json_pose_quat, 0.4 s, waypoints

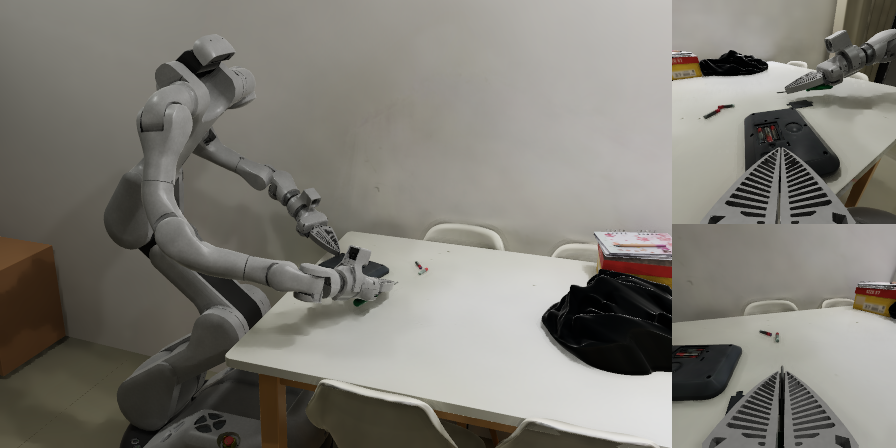R 526 -4 36, 33 88 -35, 93 -36 0, 3. L 312 168 36, 76 -50 -41, -56 -83 -1, 0. Camera 967 -1675 838, -32 89 -34, 94 34 0
{"right": {"position": [0.526, -0.004, 0.036], "rotation": [0.324, -0.677, -0.466, -0.469], "gripper": 0.003}, "left": {"position": [0.312, 0.168, 0.036], "rotation": [0.155, 0.801, -0.246, 0.523], "gripper": 0.000}}

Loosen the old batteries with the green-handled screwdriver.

{"right": {"position": [0.464, -0.013, 0.060], "rotation": [0.291, -0.706, -0.486, -0.424], "gripper": 0.000}, "left": {"position": [0.306, 0.173, 0.024], "rotation": [0.153, 0.812, -0.243, 0.508]}}
